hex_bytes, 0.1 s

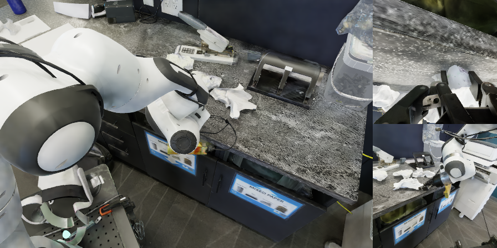R -8 737 584, 1 64 77, -100 0 1, 32. Camera 758, 0 81 59, 100 0 0

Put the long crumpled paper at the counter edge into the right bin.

78D80A793800800800FEB
